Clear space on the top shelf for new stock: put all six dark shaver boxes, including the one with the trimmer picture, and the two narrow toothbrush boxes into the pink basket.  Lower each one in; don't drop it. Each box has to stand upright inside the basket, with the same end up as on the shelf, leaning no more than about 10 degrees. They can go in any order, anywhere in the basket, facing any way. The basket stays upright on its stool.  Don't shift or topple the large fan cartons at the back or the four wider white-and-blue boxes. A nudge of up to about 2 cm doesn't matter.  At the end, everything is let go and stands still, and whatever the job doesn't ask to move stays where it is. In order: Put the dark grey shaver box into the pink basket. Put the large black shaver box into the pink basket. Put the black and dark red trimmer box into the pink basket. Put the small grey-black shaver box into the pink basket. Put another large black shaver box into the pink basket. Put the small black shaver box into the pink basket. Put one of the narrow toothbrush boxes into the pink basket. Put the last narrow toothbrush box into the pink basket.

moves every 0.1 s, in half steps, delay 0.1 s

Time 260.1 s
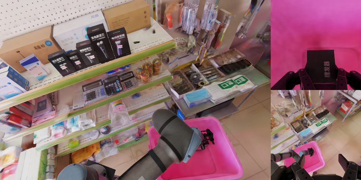C553 R602582295515586548595500470087 L585797323537593503510500400061

L501502502500500500526
L498502501500498500520
L498502501500498500505
hold
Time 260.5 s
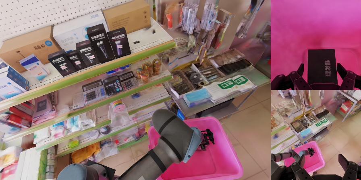C553 R602582295515586548595500470087 L585797323538593503510500400087

hold
hold
hold
hold
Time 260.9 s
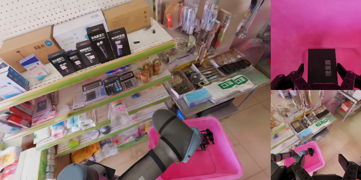C553 R602582295515586548595500470087 L585798324538593504511500401087

L500486500
L500472500
L500436500
L504404503
L499362503
L495328504
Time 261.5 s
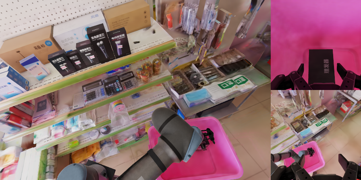C553 R602582295515586548595500470087 L585790323537593504511500401087

L486300509
L479280512
L468270517
L458264519
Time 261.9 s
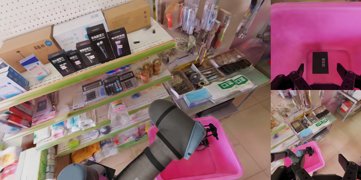C553 R602582295515586548595500470087 L583766325537593504511500401087

L447264524
L438266529
L429268533499502503500
L422272536
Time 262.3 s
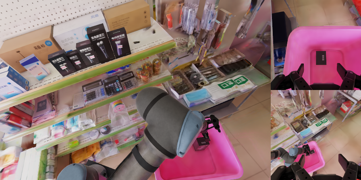C553 R602582295515586548595500470087 L577738328537593504511500401087

L413276541500500504500
L406280544499498507500
L397284548499498507500
L390288549498498510500
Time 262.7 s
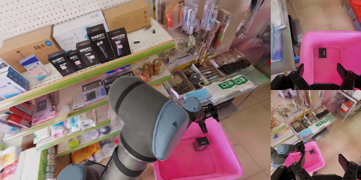C553 R602582295515586548595500470087 L567712333535594504511500401087

L383290552498498510500
L380294554499496512500
L377296557499496512500
L375298558499496512500
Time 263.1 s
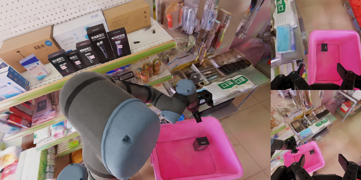C553 R602582295515586548595500470087 L553687340531595503513499401087

L373298559497496512500
L372298557498496514500
L373296559498496514500
L373296559498496514500
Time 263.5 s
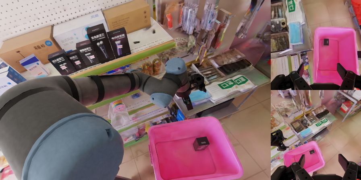C553 R602582295515586548595500470087 L538663348526597503515499401087

L373296559498496514500
L373296559498496514500
L372296557498494514500
L372296557498494514500
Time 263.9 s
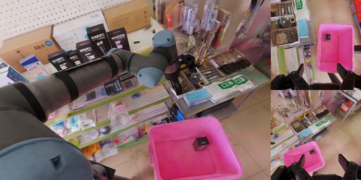C553 R602582295515586548595500470087 L523639355520598503517499401087

L372296557498494514500
L372296557498496514500
L370298558498496514500
L367300560498496514500
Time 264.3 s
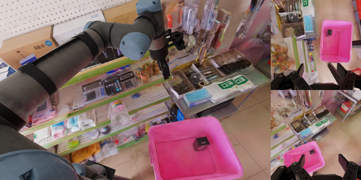C553 R602582295515586548595500470087 L508615363514599502519499402087

L363304562498496514500
L360308563498496514500
L354316566497496512500
L349324568497496512500
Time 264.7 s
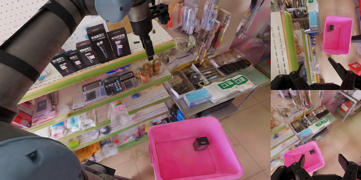C553 R602582295515586548595500470087 L492592371508600501521500402087

L338336573497496512500
L330348579498498510500
L319378584498498510500
L310404589497498508500
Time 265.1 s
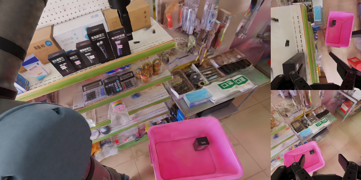C553 R602582295515586548595500470087 L473573381503600501523500403087

L313442587499498507500
L321470584
L346496572
L368514562
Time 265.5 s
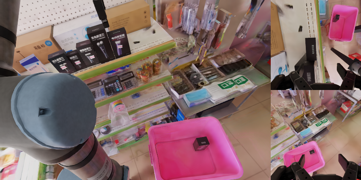C553 R602582295515586548595500470087 L451566391500600500524500403087

L404526545
L433530531
L460526519
L478518510
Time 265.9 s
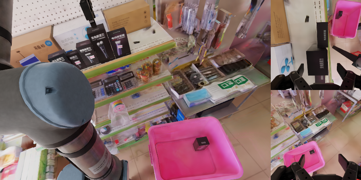C553 R602582295515586548595500470087 L439569397500600500524500403087

L489510505
L496504500
hold
hold
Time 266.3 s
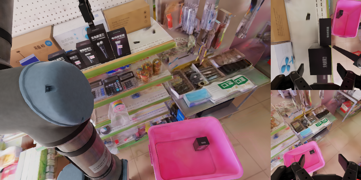C553 R602582295515586548595500470087 L438571397500600500524500403087

hold
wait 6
L504508500
L509514500500496500500
L509532500500494500500
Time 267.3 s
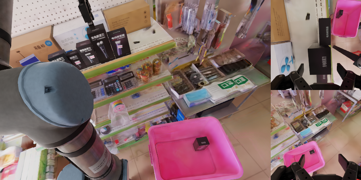C553 R602582295515586548595500470087 L438571397500600500524500403087

L509546500500490500500
L506552499500490500500
L504556500500492500500
L504548498
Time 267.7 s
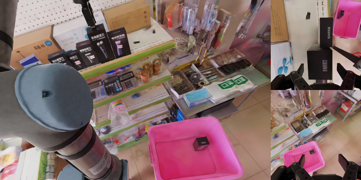C553 R602582295515586548595500470087 L439576397500600500527500404087

L502540499
L502528499500500500460
L502518499500500500460
L501510502500500500460
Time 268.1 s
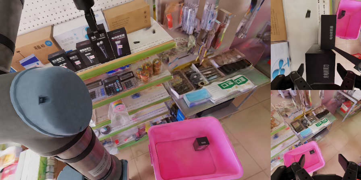C553 R602582295515586548595500470087 L439581397500600500528500404087

L501504502
L501502502500500500460
L502502499500500500460
L502502499500500500460
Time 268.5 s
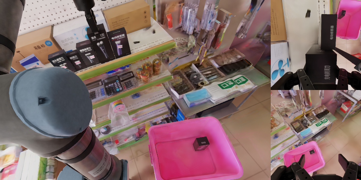C553 R602582295515586548595500470087 L439581397500600500528500404066

L502502499500500500460
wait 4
L500492500
L500484500
L500464500
L501446502
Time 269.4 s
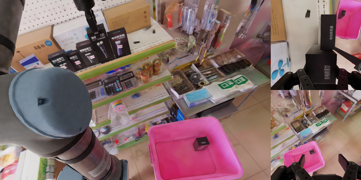C553 R602582295515586548595500470087 L439580397500600500528500404066

L501442502
L501442502
L501458502
L500472500
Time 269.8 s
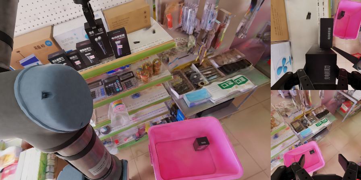C553 R602582295515586548595500470087 L439573397500600500528500404066

L500484500
L500492500
hold
hold
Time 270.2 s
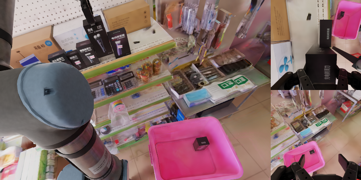C553 R602582295515586548595500470087 L439571397500600500528500404066

hold
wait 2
L503500488
L506500475
L516498444
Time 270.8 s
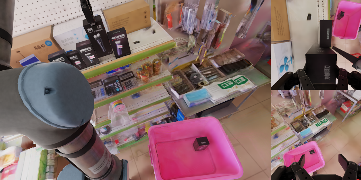C553 R602582295515586548595500470087 L439571396500600500528500404066

L524496418
L536494378
L544494347
L554500318
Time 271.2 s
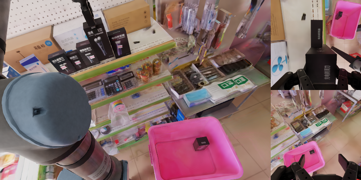C553 R602582295515586548595500470087 L443571386500600500528500404066

L561506299
L569528293500502500490
L576548293
L581578304500504500490
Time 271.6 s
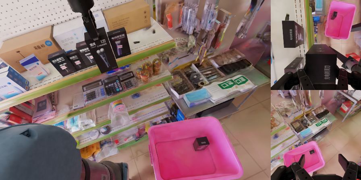C553 R602582295515586548595500470087 L450572362500600500528500404066

L584604315500506500490
L588630333500506500490
L587650347500508500490
L589666364500508500490
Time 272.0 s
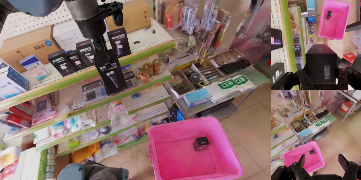C553 R602582295515586548595500470087 L461585341500600499526500403066

L588678377500508500490
L588688391502508499490
L586694400502508499490
L585698408502508499490
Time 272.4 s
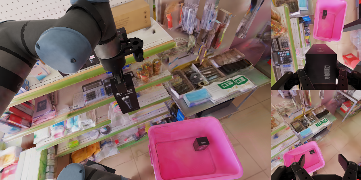C553 R602582295515586548595500470087 L472606326500600500523500403066

L584702410500508500490
L585702412500508500490
L586702414500508500490
L584704415500508500490
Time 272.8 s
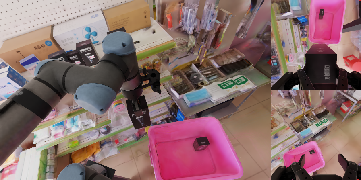C553 R602582295515586548595500470087 L482630316500600500519500402066

L584704415500508500490
L582706415500508500490
L580706416500508500490
L577708420500508500490
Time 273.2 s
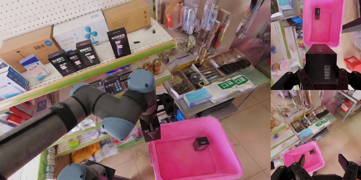C553 R602582295515586548595500470087 L493654307500600500516500401066

L574710422500508500490
L569712426500508500490
L564714428500506500490
L559718433
